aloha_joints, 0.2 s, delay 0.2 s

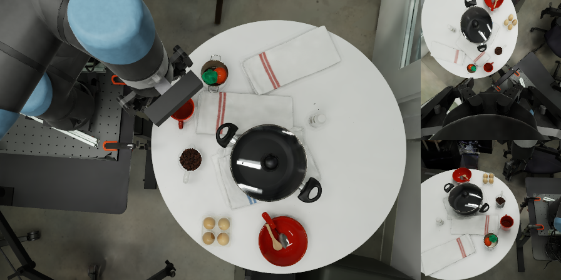R joints -204 -118 116 -90 -90 18, 330 1 486, 2 -1 -100, -67 -75 -1, 85. Camera 438 -129 1058, -1 8 -100, 99 10 0
[-3.555, -2.052, 2.022, -1.567, -1.573, 0.316, 1.00]

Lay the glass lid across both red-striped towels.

[-3.550, -1.894, 1.982, -1.680, -1.573, 0.152, 1.00]
